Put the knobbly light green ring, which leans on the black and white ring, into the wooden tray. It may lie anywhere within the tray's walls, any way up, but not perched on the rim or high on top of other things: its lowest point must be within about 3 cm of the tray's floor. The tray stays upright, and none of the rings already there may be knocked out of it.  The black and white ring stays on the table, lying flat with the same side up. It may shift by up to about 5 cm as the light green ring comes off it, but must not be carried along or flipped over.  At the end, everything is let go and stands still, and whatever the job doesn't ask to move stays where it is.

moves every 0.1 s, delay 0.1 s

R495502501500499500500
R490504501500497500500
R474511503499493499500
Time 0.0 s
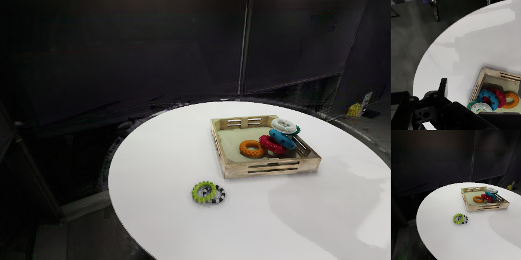C531 R616526325499599515405504468087e683471214

R459516505499488499500
R441524508498483499500
R429529510497480499500
R422531512496478499500
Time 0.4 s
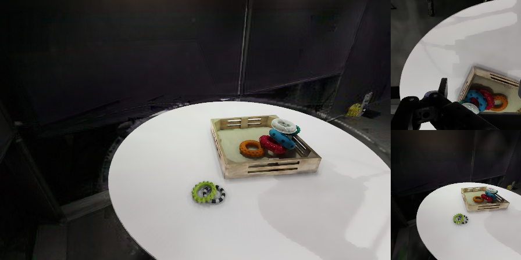C531 R606530325498599515410505457087e681467220

R418531513496477498500
R416530514495477498500
R415530514495477498500
R414531515495477499500
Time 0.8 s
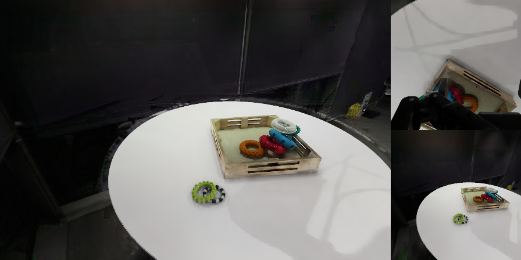C531 R584540327498599513421507438087e673458236

R415531515495477499500
R416532516496477498500
R416533517497476498500
R416535518497476498500
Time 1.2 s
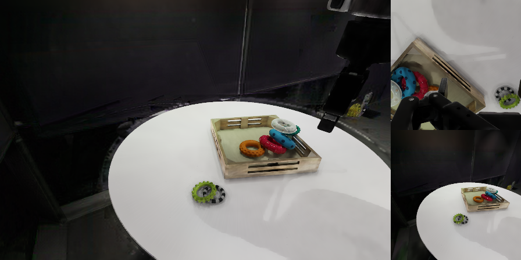C531 R559551329497600508439505421087e656453257

R416536518497476498500
R416538518497477498500
R416539518497477498500
R417541518498477499500
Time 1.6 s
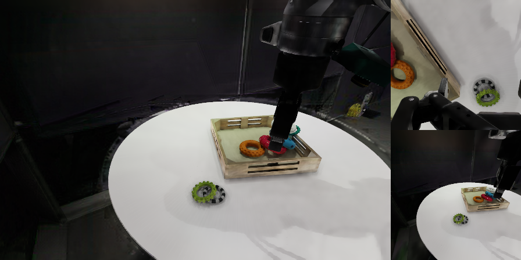C531 R541561331498600505457504410087e642456273

R418542517498477499500
R425542516498478499500
R431541516498480499500
R442538514498483499500
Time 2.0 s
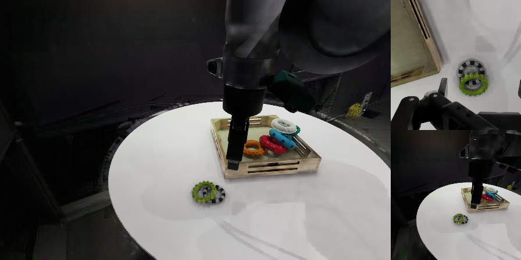C531 R518576334499600502480502402087e624467290

R452534513498485499500
R465529511499487498500
R474524510499489498500
R483516508500492498500
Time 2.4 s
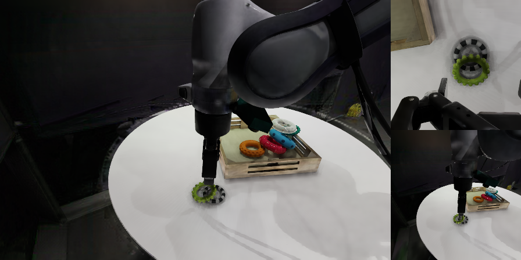C531 R507587335499600499493499400087e615477297

R489510507501494499500
R494503506501495499500
R496499506501497499500
R496496505501497499500
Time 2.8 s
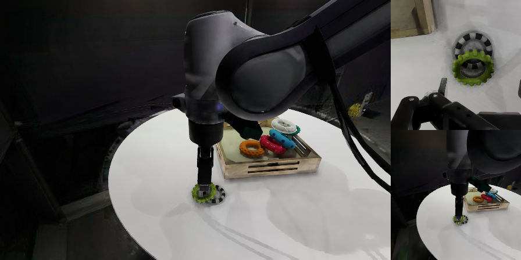C531 R505590336499600499496499400087e612480299

R497496505
R497497504
R498497504
R498498503
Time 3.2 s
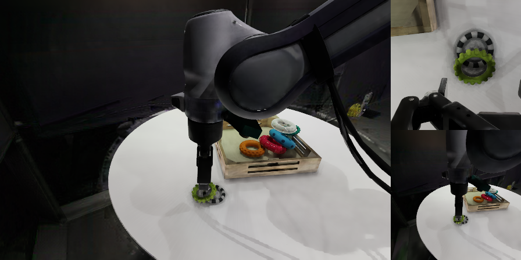C531 R505590337499600499498499400087e612481299

R498499502
hold
hold
hold
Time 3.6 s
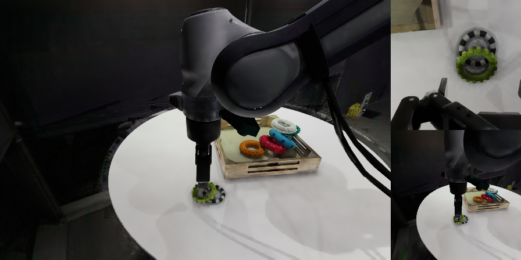C531 R504589337500600500499500400087e611481300

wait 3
R501504500
R501510500500502500500
R501517500
R500523500501503500500
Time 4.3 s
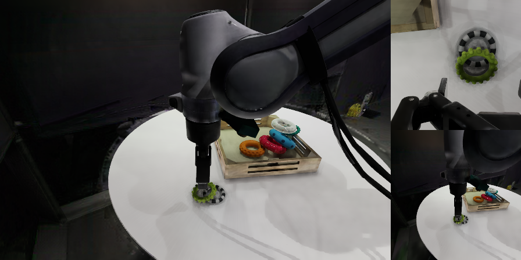C531 R504590337501600499499499400087e611482300

R499526501501504501500
R498528502501505502500
R497527503502505502500
R497525503502504502500
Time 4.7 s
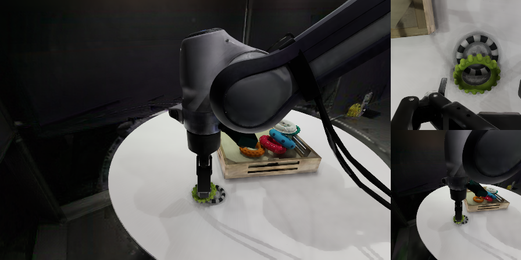C531 R505597336502600498498498400087e609485301

R497521503502503502500
R496518502502503503500
R496513503502503503500
R497510503502503503500
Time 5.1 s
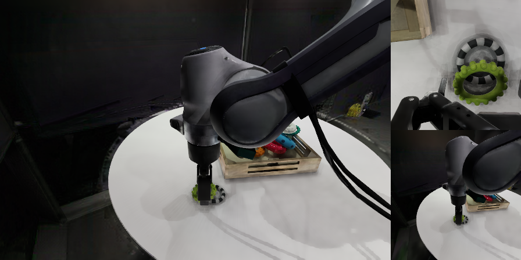C531 R505604336503600498498498400087e607487302

R497507503502503502500
R497504503502503502500
R497503503502503502500
R497502503502503503500
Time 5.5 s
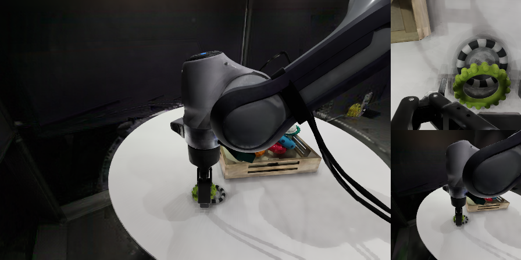C531 R505605336503600498498498400087e607488303

R497502503502503503460
R498502502502503502460
R500502500501502501460
R502502499501501500460
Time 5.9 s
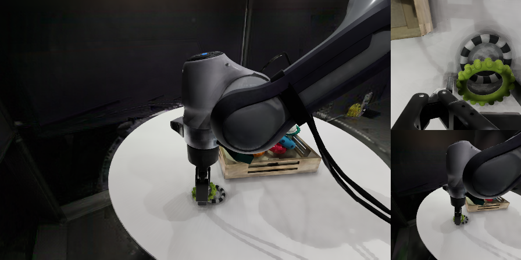C531 R504605338500600499496499400069e607488303

R503501499500500500460
R503501499500500500460
R503501499500500500460
R503501499
